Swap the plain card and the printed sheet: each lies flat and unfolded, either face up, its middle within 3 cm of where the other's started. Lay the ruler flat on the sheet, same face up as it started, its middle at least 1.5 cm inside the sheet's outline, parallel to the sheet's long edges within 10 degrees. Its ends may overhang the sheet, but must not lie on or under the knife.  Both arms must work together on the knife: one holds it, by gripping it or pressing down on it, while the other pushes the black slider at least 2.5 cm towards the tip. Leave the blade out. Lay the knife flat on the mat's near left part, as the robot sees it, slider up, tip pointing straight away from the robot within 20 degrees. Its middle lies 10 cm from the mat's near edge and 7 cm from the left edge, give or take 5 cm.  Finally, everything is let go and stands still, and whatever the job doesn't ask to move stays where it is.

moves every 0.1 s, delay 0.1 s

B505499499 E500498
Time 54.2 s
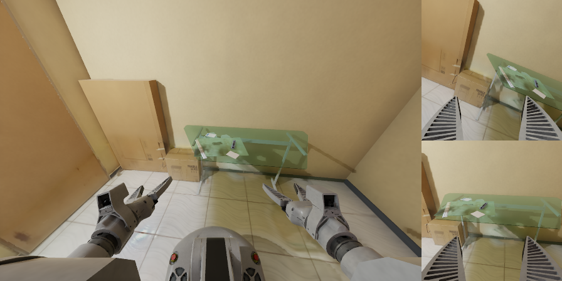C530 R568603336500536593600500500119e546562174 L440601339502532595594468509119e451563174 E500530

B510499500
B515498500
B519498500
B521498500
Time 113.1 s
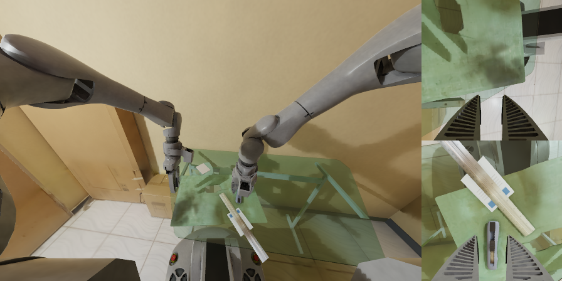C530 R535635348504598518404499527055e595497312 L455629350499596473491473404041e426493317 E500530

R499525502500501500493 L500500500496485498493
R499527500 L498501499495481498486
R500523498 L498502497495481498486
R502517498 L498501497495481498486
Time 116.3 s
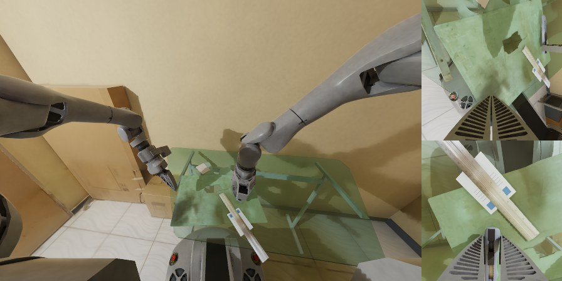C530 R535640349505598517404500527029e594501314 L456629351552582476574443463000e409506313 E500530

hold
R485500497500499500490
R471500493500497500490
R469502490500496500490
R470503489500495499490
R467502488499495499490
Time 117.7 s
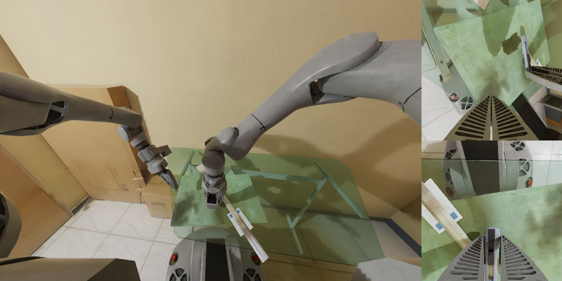C530 R501640340502598519401499512029e572508323 L456629352552582477574443463000e410505313 E500530

R464502488499495500490
R478503489499496499490
R478503489499496499490
R470502488499496499490e478515502
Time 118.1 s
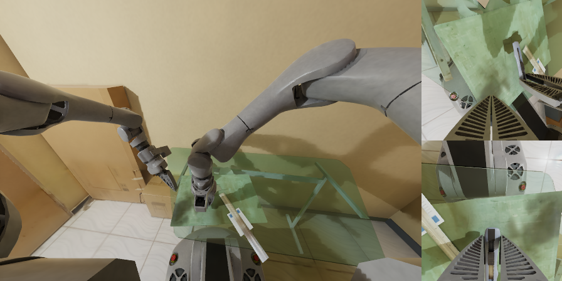C530 R490640338501598519400499507029e563511324 L456629351551582476574443463000e410505313 E500530

R463502486499495500490e474518501
R478504490499496500490 Le505496502
R478507491500496500490 Le505496502
R471508490500496500490 L500498503
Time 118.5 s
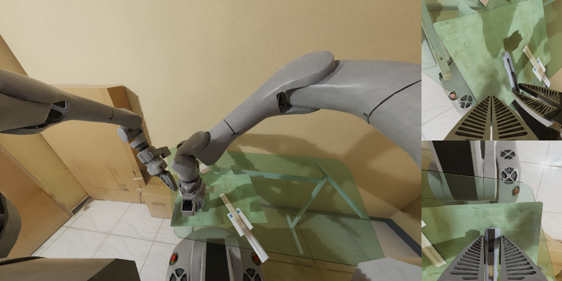C530 R479640335500598518400499502028e555515325 L456629351552582476574443464000e411505314 E500530

R477506491499497500490
R490510494 L508506495
R495514496500499499490 L518510492
R497513496 L523511490
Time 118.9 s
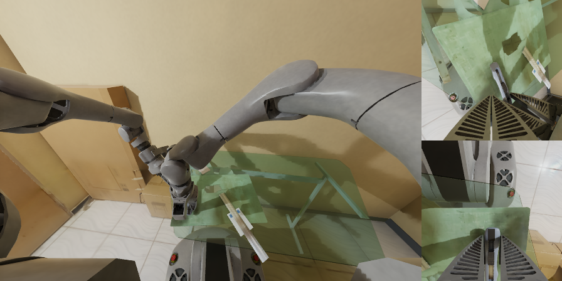C530 R472643332499598518400499499028e549519324 L459630351552583477574444463000e411504314 E500530

R500510498 L519510490
R501507501e503509501 L515508491
R502506501e504509501 L513507493
R502504500 L510506495
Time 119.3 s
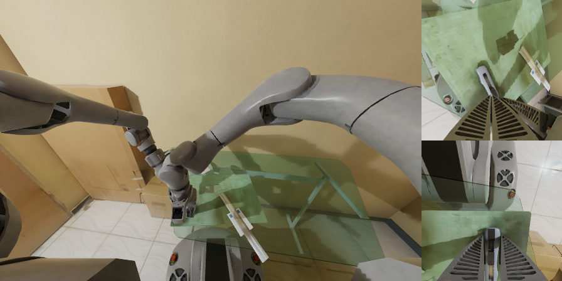C530 R471646332500598518400500497028e548522324 L465633348552582477574443464000e412505314 E500530

R500502500 L508505496
L508504497
R500502501 L507504497
R500502501 L506504497
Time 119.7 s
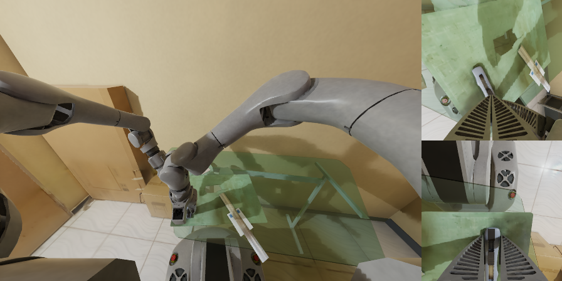C530 R472647332500598518400500498028e548523324 L468634347552582477574443463000e412506314 E500530

R500502501 L506504497
R500502501 L507504497
R500502501 L506503497
R500502501 L503502497
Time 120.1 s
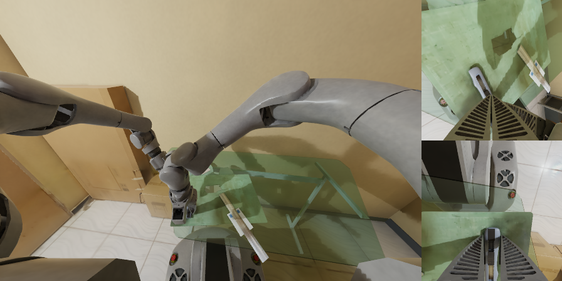C530 R472647332500598518400500498028e548523324 L470635347552582476574443463000e412506315 E500530

R500502500 L502502498
L501501499
hold
hold
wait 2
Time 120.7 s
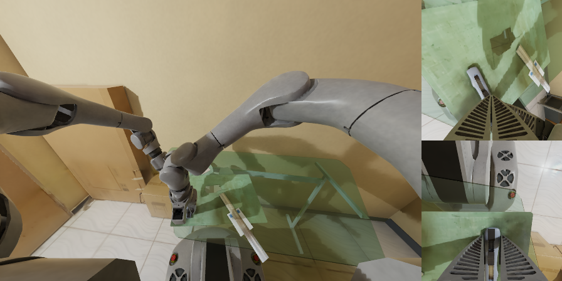C530 R472647332500598518400500498028e548523324 L471635346552582476574443463000e412506315 E500530

hold
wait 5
L504508495
L508516490
L508518488
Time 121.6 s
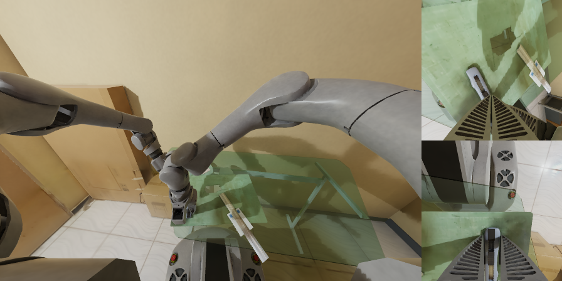C530 R472647332500598518400500498028e548523324 L472637345551583477574444463000e412506315 E500530

L505517490
L503513494
L501511496
L500508498
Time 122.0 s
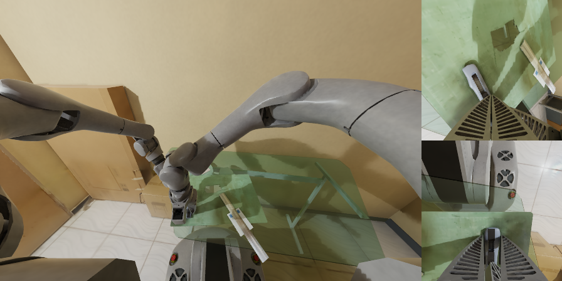C530 R472647332500598518400500498028e548523324 L474642343552582477574443463000e412509315 E500530

L499506499
L499504499
L499502499
L499504499
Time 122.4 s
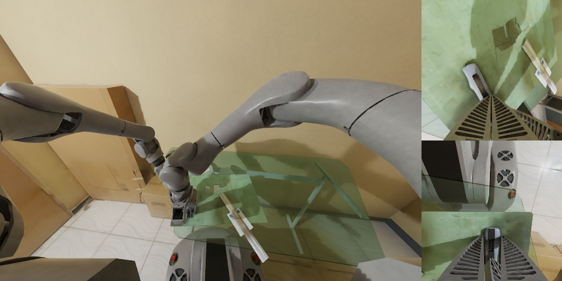C530 R472647332500598518400500498028e548523324 L474644342552582476574443463000e412511316 E500530

L499505499
L498505503
L498504506
L498503509
L498503509
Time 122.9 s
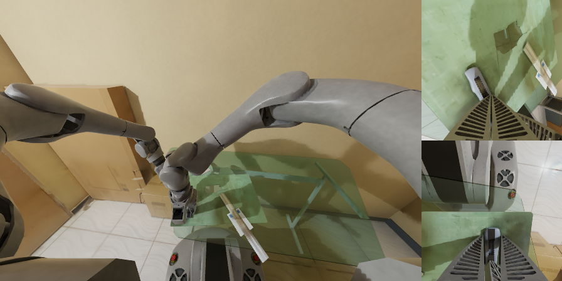C530 R472647332500598518400500498028e548523324 L474644345552582477574443464000e414511317 E500530

L498504505e502507502
L498504504e501507502
L497504503
L495504504
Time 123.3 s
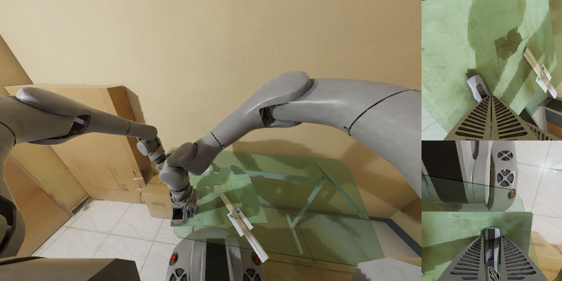C530 R472647332500598518400500498028e548523324 L475644348553582477573442464000e415513318 E500530

L495504503
L495504503
L495504503
L495504504
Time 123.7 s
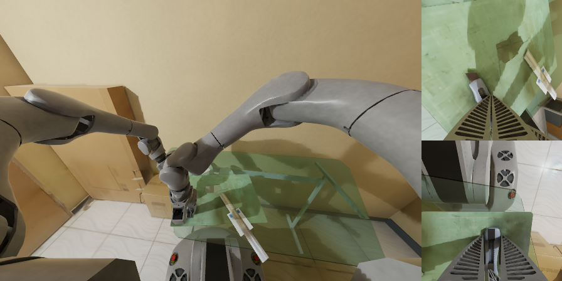C530 R472647332500598518400500498028e548523324 L475644350553582477573442464000e417514319 E500530

L495504502
L495504500
L495503498
L495503498
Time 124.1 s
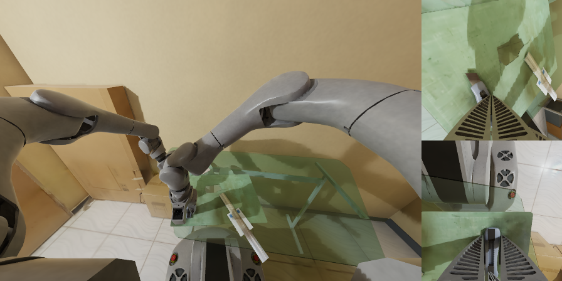C530 R472647332500598518400500498028e548523324 L475644351553582477573442464000e418514319 E500530

L496504498
L496504498
L495504498
L495504498
L495503498
L495503498
L495504498
L496504498
L496503498
L495504498
L495501498
L495497498
R500501500500500501519 L495493498
R500501500500500501519 L496490499500501500500
R501501500500500500514 L493487499501501500500
R501500501 L490484498502502500500
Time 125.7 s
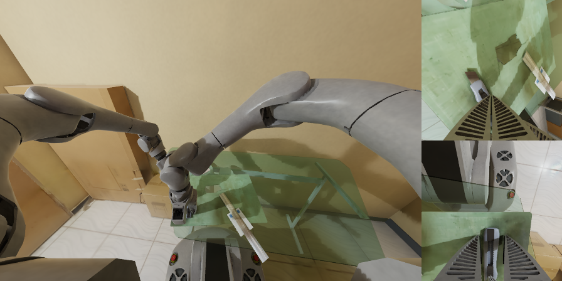C530 R471647332499598518400499498044e549523324 L474641351553582477573443463000e417512318 E500530

R501491501 L484481499503502501540
R502481500 L481479500504502501540
R508471500 L480479500504502500540
R516468501 L480481500504502500525
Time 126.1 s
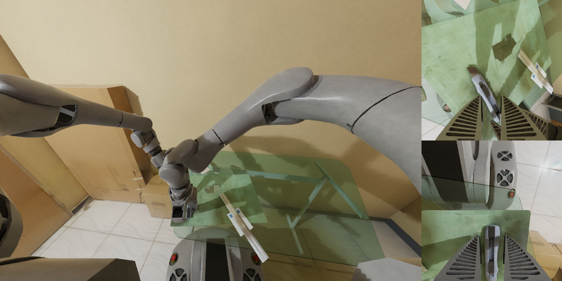C530 R472643332499598518400500498045e550521324 L469634351552583479572445458039e412506314 E500530

R516473502 L485485500504502500516
R520476503 L487487501503502500506
R526477502 L487487501503502500500
R528477502 L487487501504501500500e485495487
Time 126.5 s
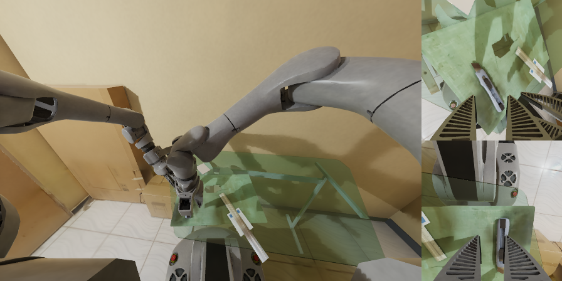C530 R480633332500598518400500498045e558512324 L463628350551584481571447453059e406502310 E500530

R529478502 L488488501503501499500e486496487
R532478502 L488490500502501500500
R531480503 L489491499502501500500
R530480503 L491493499
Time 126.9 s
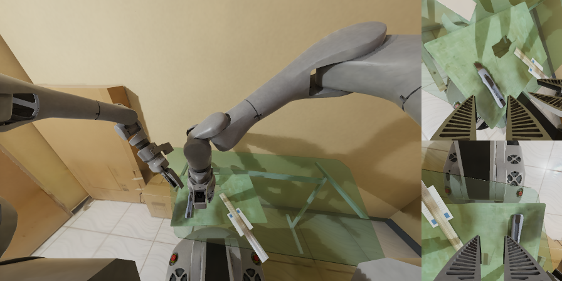C530 R491625333499598518400500498045e570505323 L459624351551584484569448450059e402500305 E500530

R528481502 L492494499501501500500
R524483502e524480488 L493496499
R520486502e519482489 L494497499
R511491501 L496498499
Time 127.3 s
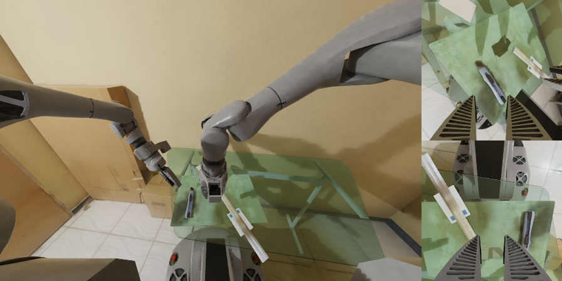C530 R501619334499598518400500498045e580498319 L457622351552584485569449448059e400499303 E500530

R508493500 L497500499
R510494499 L498501499
R510494499 L497501499
R509494500 L497501499
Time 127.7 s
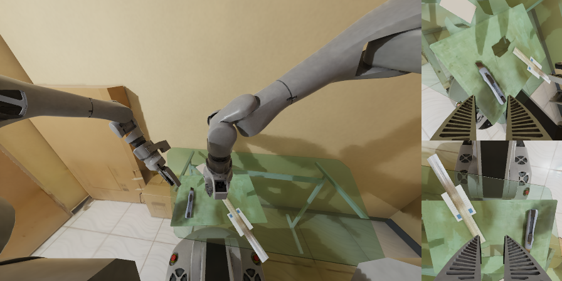C530 R505616334499598518400500498045e583496317 L457621351552584485569449448059e400498303 E500530

R507495500 L497501499
R507496500 L498501499
R507496500
R507496500e503491495
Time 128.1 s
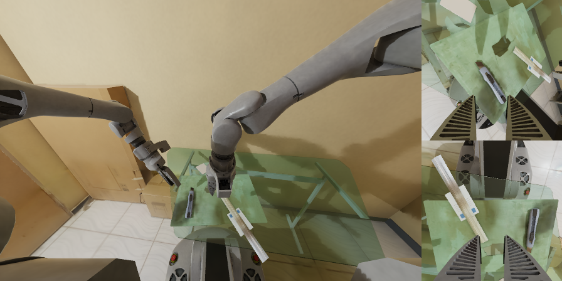C530 R507615334499598518400499498045e586494315 L457621351551584485569449448059e400498303 E500530

R507496500e503490495
R503497499
R501499498
R501500497
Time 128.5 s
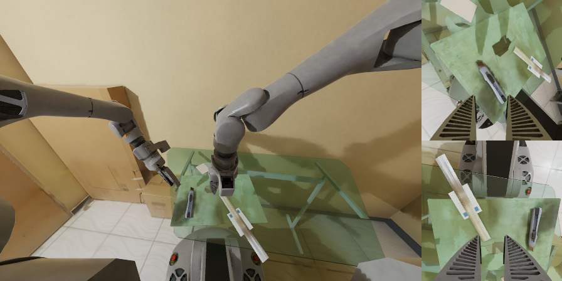C530 R509613335499598519400500498045e587492314 L456621351551585485569449448059e400498303 E500530

R501500497
R501500498
hold
hold
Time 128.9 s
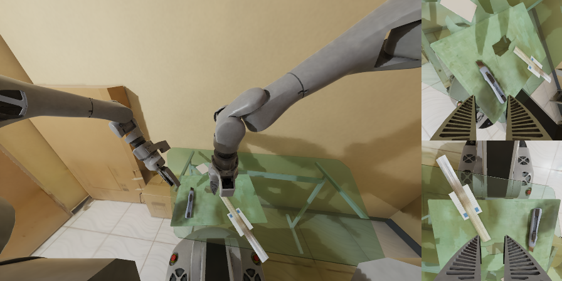C530 R509614334499598519400500498045e587492314 L456621351551584485569449448059e400498303 E500530

hold
hold
hold
hold
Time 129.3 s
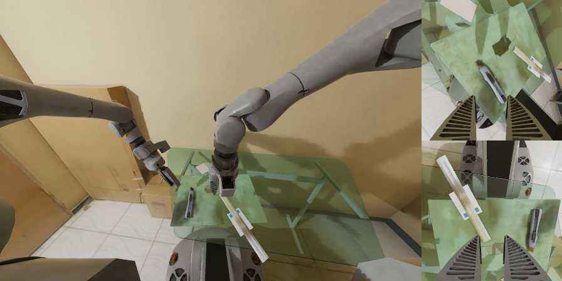C530 R509613334499598518400500498045e587492314 L456621351551585485569449448059e400498303 E500530

hold
hold
hold
hold
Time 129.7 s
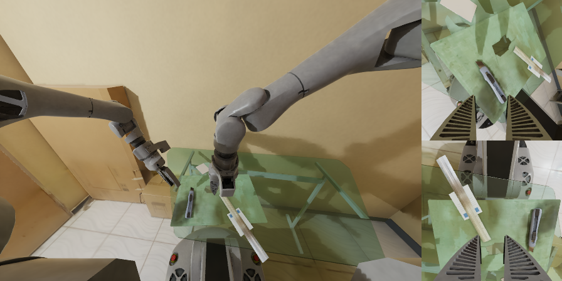C530 R509613334499598518400500498045e587492314 L456621351551585485569449448059e400498303 E500530

hold
hold
hold
hold
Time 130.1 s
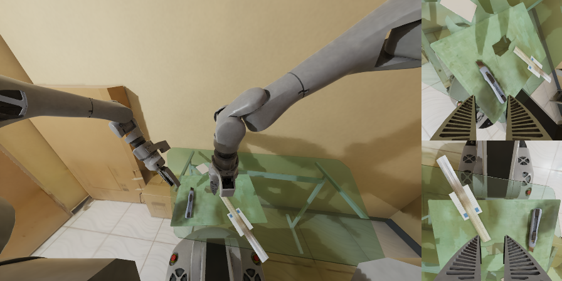C530 R509613334499598518400500498045e587492314 L456621351551585485569449448059e400498303 E500530

done
